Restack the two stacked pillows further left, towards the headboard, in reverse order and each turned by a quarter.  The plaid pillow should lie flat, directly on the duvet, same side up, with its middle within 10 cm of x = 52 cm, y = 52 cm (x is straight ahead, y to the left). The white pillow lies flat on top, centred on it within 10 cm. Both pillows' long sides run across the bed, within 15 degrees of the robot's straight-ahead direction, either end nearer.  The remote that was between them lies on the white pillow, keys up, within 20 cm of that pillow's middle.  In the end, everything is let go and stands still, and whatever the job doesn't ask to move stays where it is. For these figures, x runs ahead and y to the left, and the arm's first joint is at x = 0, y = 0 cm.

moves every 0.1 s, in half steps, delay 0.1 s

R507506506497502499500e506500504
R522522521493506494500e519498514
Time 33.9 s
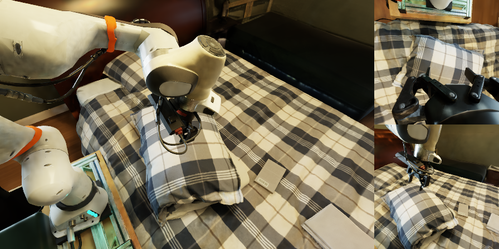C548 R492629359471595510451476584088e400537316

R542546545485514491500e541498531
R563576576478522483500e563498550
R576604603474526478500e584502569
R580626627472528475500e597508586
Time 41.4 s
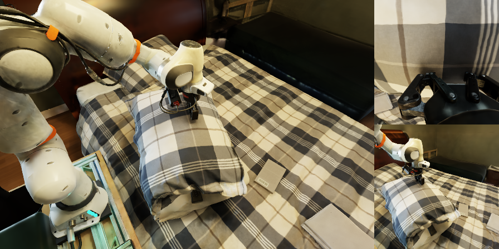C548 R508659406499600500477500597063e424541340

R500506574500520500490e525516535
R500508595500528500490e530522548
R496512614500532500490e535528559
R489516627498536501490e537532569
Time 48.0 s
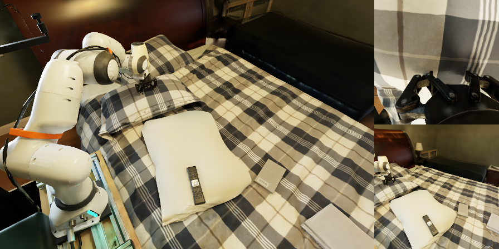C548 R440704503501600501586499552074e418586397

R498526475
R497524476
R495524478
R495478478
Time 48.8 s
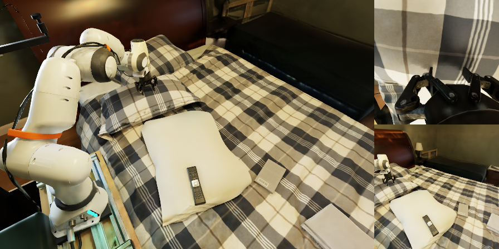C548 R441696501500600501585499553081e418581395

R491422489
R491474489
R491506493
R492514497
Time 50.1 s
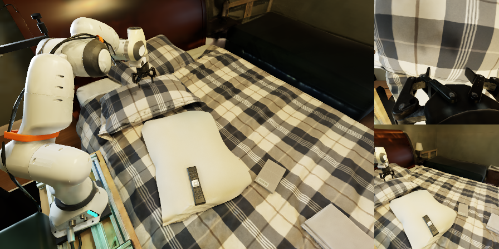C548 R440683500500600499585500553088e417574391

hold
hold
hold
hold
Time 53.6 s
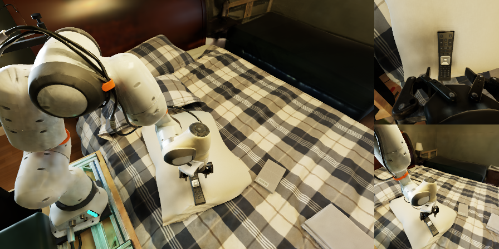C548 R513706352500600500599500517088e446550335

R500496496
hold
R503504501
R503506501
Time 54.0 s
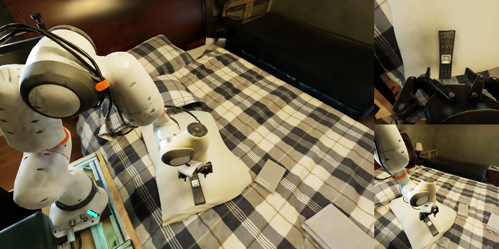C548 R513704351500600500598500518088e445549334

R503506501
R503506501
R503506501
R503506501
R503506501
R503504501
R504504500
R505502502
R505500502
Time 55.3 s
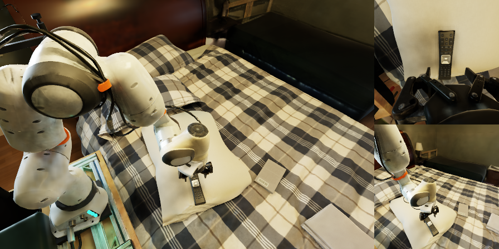C548 R513705352500600500598500518088e446549334

hold
hold
R499528507498498501489
R499558513498498501489
R500572517498496501492
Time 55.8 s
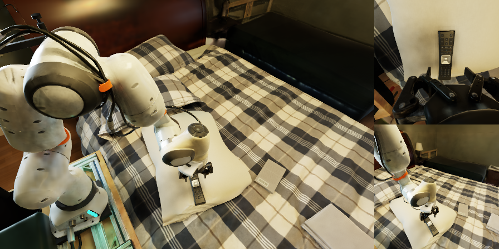C548 R513706352500600500598500518081e447550335

R502592516
R503598514
R506592510
R507566508498500501460
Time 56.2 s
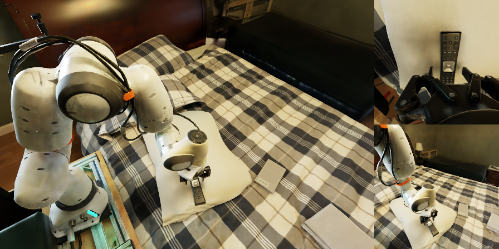C548 R512718353499600500598501520077e455556338

R509538505497500499460
R509514505497500499460
R506500504499500498460
R502496504499500498460
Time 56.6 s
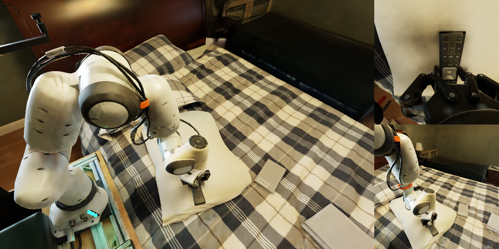C548 R513724354499600500598501520054e460562339

R496496502497500499460
R496496502497500499460
R498496501497502499460
R498496501
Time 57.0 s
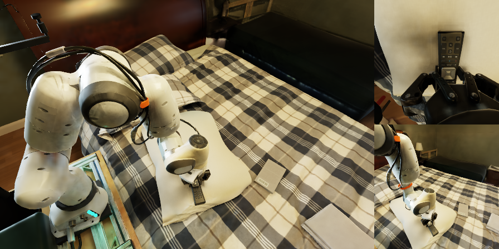C548 R513724354499600500598501521051e460562340

R497496499
R498496496
R498496496
R498448496
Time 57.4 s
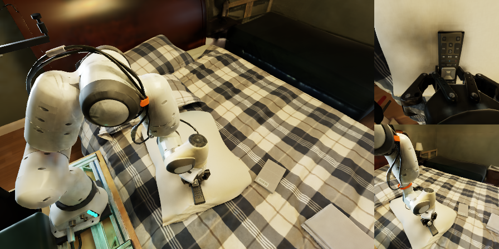C548 R513724354499600499598501520051e459561340

R499398498
R497402497
R490418497
R485450495
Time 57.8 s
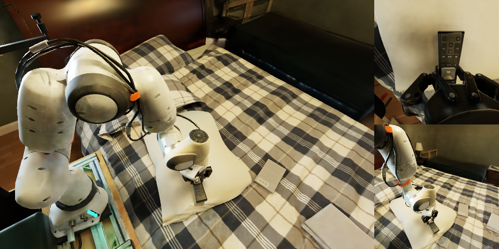C548 R515716355501600500598499519051e455557339

R481478495
R483494496
R488496496
R493494499
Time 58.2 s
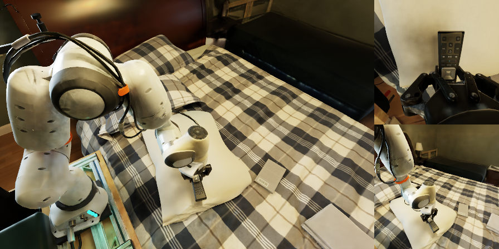C548 R514712354501600499598499519051e452554338

R497494499
R500494500
R501494502
hold
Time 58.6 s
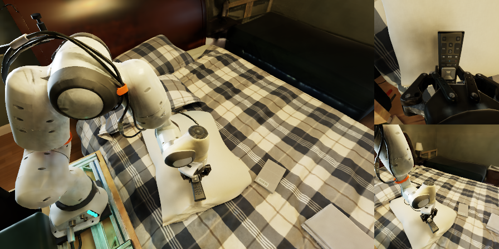C548 R513712354500600499598501519051e451553338

hold
hold
hold
hold
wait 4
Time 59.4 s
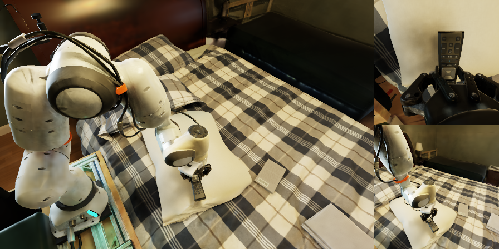C548 R513711354499600499598501519051e451553337

R520502475502494499490
R539504452502490499490
R558504431502486499490
R554504441502490499490
R558508442500488500490
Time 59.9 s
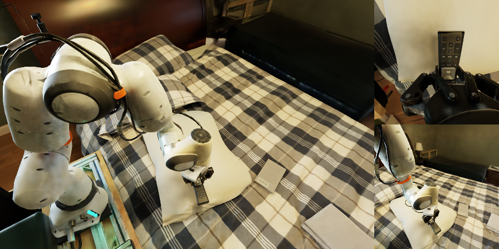C548 R516711348500600499597500523051e452553335

R562514445501486502490
R570516439501484502490
R558518453501488502490
R562520447501486502490
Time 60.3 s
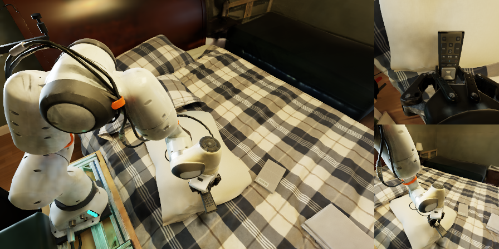C548 R523710339500600500596500528051e454554330

R564522444501484502490
R571520436501484502490
R560520450501488502490
R562520445500486500490
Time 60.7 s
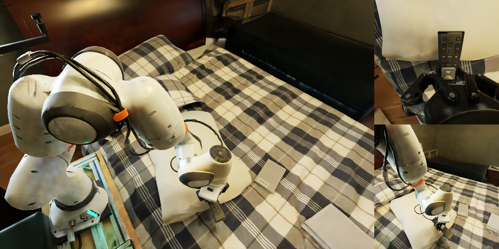C548 R531710330500600500594500534051e457557326

R564522444500484500490
R571522436501484502490
R560522450501488502490
R562522445501486502490
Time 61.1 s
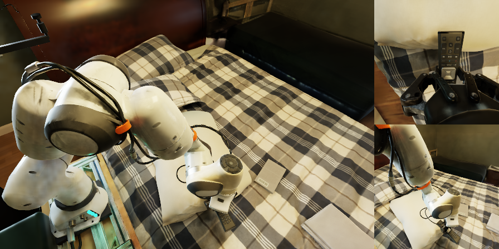C548 R538710321500600500592500540051e460559321

R565522443501484502490
R572522434501484502490
R561522449501488502490
R562530445500486500490
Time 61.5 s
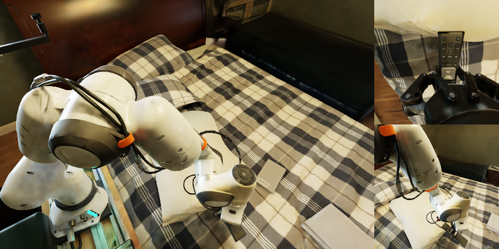C548 R546710311500600500589500546051e463563317

R564538444501484502490
R570542437503480501490
R558540451503486501490
R550564463502490499490
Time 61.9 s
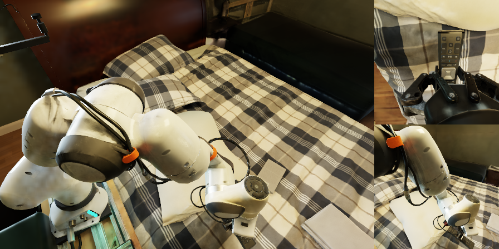C548 R552711304500600500586500551051e466567313

R540586475501494502490
R536606483501494502490
R530620490
R527628491
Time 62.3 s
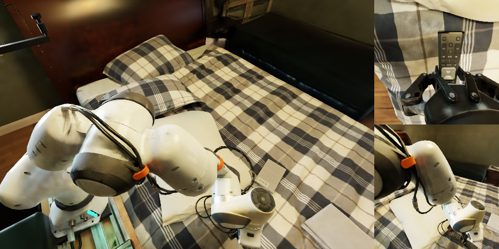C548 R556721299498600501585501553051e471576310

R525630492
R526602494498496494490
R525572492498496494523
R523542493498496494523
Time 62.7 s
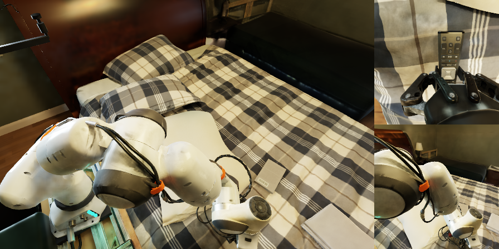C548 R556733300497600502585501553051e476585309

R522524491498498494523
R519518492498498494516
R512522493498498496508
R507524495
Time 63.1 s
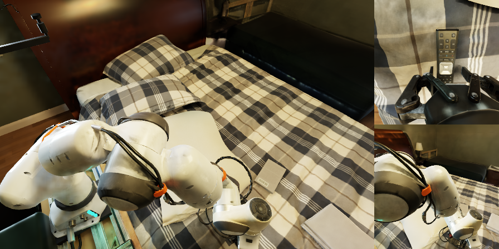C548 R558735299499600501584500554074e477587308

R505522496
R504516498
R503506501
hold
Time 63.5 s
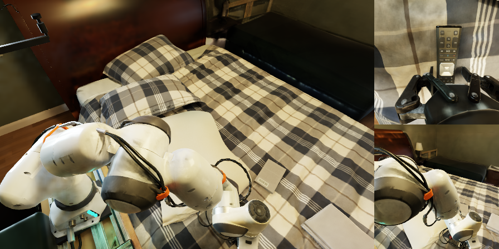C548 R559738298500600501584500554074e478590308

R501494502
R501494502
R496454502500500500514
R496416502500500500514
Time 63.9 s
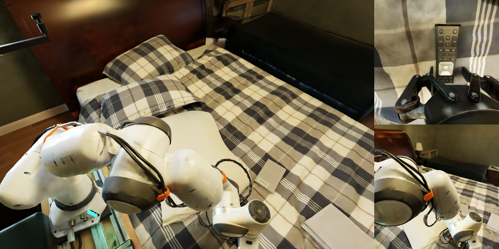C548 R559738298500600501584499554076e478589308

R494378502501500502511
R483352505
R471342508500500506500
R463342511503500507500
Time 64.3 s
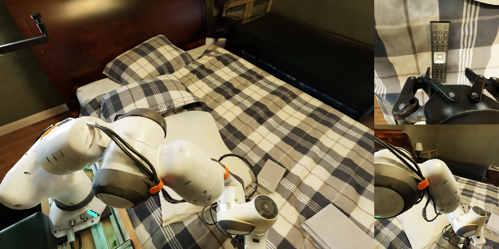C548 R564725297503600500584498554088e475582309

R457388511503500507500
R457432511503500507500
R457472511505502507500
R461494511505502507500
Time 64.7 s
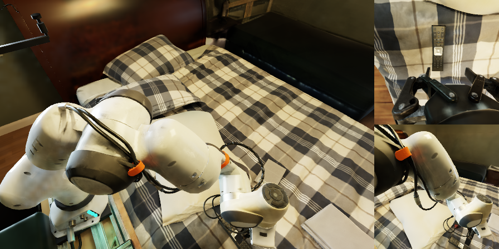C548 R563708297503600498584498555088e469572310

R466498512505502507500
R471496509505502507500
R480490508504502505500
R485488506
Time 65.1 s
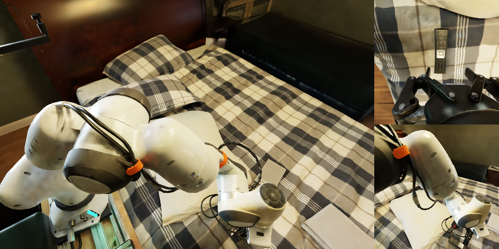C548 R560709298501600499584500555088e468571310

R493488503
R496494502
hold
hold
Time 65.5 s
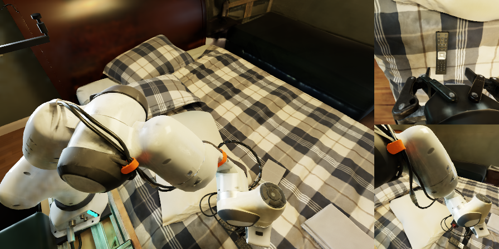C548 R559707298500600500584500554088e467569310

R503504501
R503504501
R504504500
R504504498
R504504498
R504504498
R504504498
R504504498
R504504498
R504504498
R504502498
R504502498
R506500498
R506500498
R505500513499496498500e502500506
R501502551499484498500e503496523
R493504611500468500500e500490548
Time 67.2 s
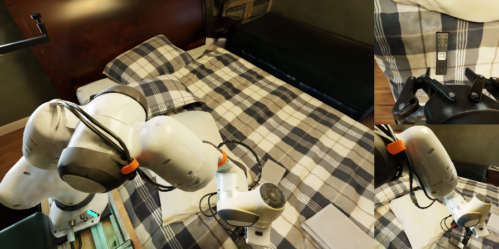C548 R559707299499600501583500555088e467569311

R479506677500450500500e497482579
R454508737499434498500e487472607
R424506775499420498500e474464627
R430498699498440496500e470464596
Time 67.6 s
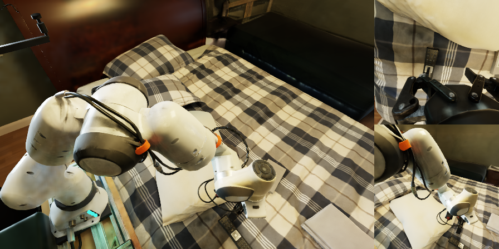C548 R557710324498600502567500574088e468569320

R405490696498434496500e456456598
R382484693498424494500e441450599
R349484712498412494500e425446608
R374484657498434494500e434452583
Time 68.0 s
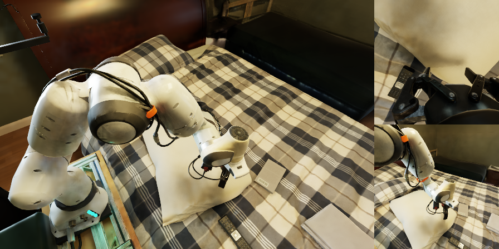C548 R545712360498600502535499594088e465566335

R357482653498434494500e425452580
R351482634498430494500e421454571
R338484628498426494500e415454567
R338484616500430496500e415456561
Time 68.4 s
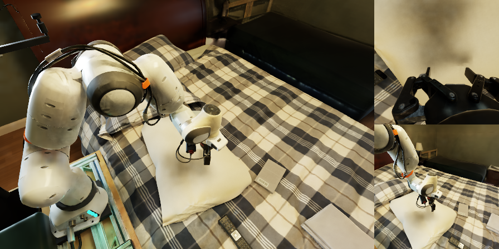C548 R524712388498600501498499600088e456562349

R359482588500442496500e421460545
R400480547500460496500e439466525
R448478510500478494500e459472506
R480480489500490494500
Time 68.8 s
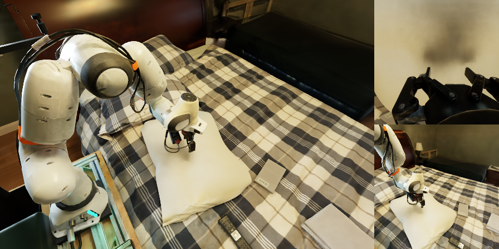C548 R504713404497600500470499595088e448559358

R494482481500496496500
R497484482
R495484487
R494484490
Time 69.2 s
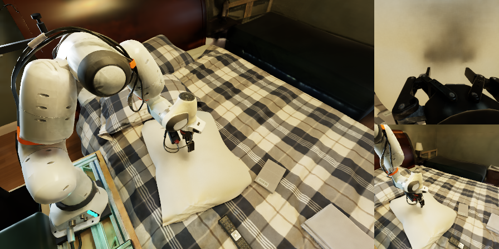C548 R503712403498600499467500594088e447558358

R493484492
R493488494
R497492497
hold
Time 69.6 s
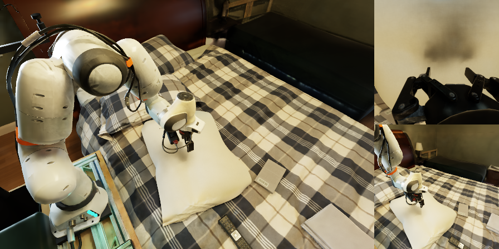C548 R503710402499600500467500594088e445557357

hold
R503504501
R503506501
R503506501
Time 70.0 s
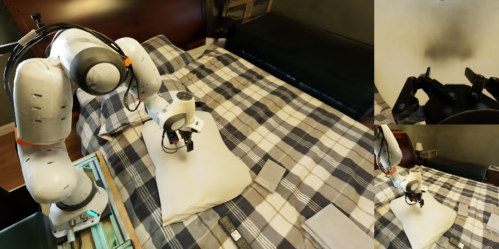C548 R502710402499600500467500594088e445556356

R503506501
R503506501
R502506504
R502506504
R502504504
R503504503
R503502503
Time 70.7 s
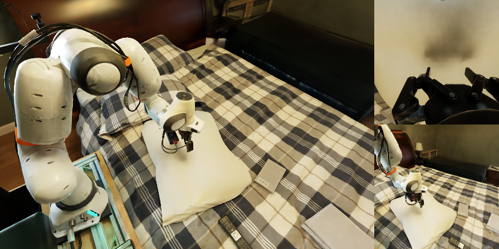C548 R502710402499600500466500594088e445556357

R503502503
R503500503
R503500503
hold
hold
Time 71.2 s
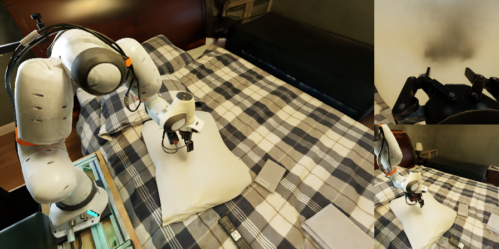C548 R503710402500600500466500594088e445556357

hold
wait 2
R497530499500500500493
R497560499500500500493
R497556499500500500495
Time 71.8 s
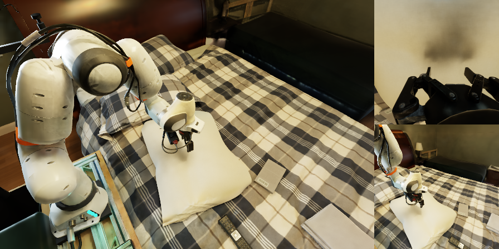C548 R503711402500600500467500594084e446557357

R498574501
R501582502
R503564503
R504550505
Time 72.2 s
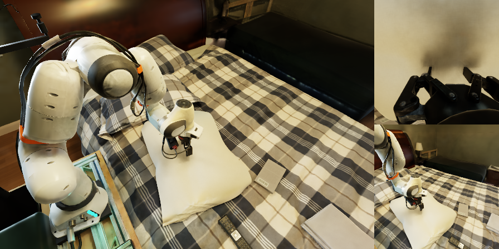C548 R501721401499600500467500594081e450563361

R504534505
R507522506
R504520505
R503524501
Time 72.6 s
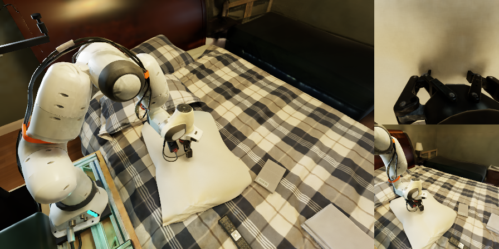C548 R502727402499600500467500594081e453567363

R503530501
R502528499501500497460
R502528499501500497460
R501526497500500500460
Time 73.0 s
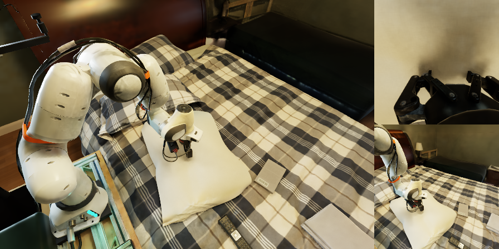C548 R502727402500600500467500594074e453568364

R496530495500500500460
R498534490498500501460
R498534490498500501460
R498534490498500501460
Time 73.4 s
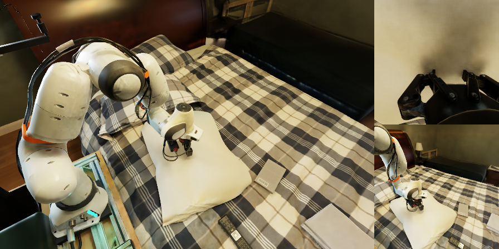C548 R502726403500600501467500594063e453567364

R498534490
R498534490
R498534490
R498534490
R498488486488500498490
R501442482481500495490
R510404466468502491490
R516370450461502490490
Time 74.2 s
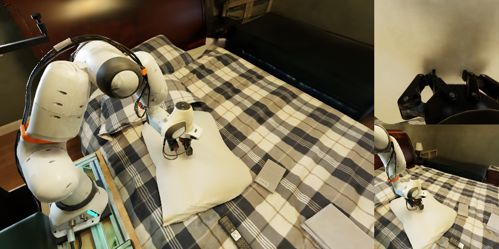C548 R503725403503600497466504594063e450566365

R530354425474502493490
R541350410488502498490
R529338423509502505490
R510372440509500507490
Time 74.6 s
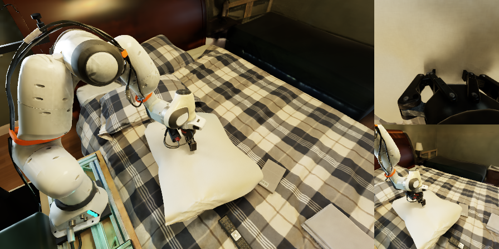C548 R511707394508598484468518593063e440557362

R491360463520498511490
R474348485525496514490
R469328498533496517490
R470358499527494513490
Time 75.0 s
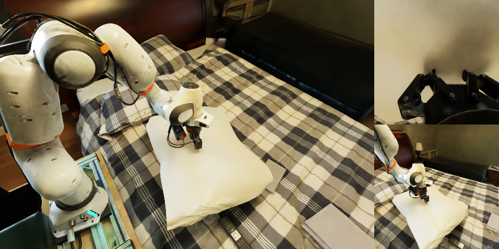C548 R514692390505599490469511595063e436549352

R471398497519494510490
R470442495511494506490
R469474498507494506490
R474484500507494506490
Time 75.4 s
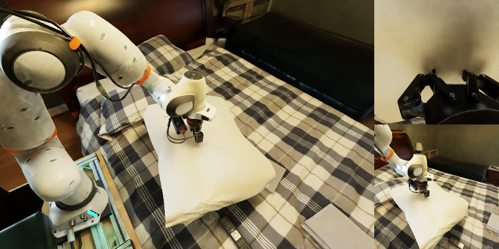C548 R513679390502600497469503595063e429543343

R479484502507494506490
R487478501506496504490
R493478499
R495482498
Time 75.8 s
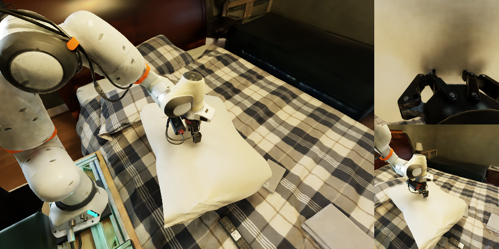C548 R510679390500600499467501594063e428543342

R497490497
R497500499
R500506500
R501508502
